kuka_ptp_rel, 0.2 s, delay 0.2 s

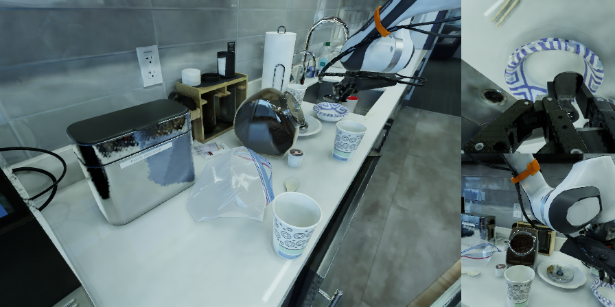R joints 4 22 -23 -118 18 165 -18, 661 -239 109, 42 -19 -89, 26 96 -8, 28. Camera 82 568 413, 74 -39 -54, -46 -89 1

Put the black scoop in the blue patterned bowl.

PTP_REL {A1 -0.73, A2 1.40, A3 0.97, A4 0.14, A5 0.66, A6 1.32, A7 -0.27}
GRIP(0.2)
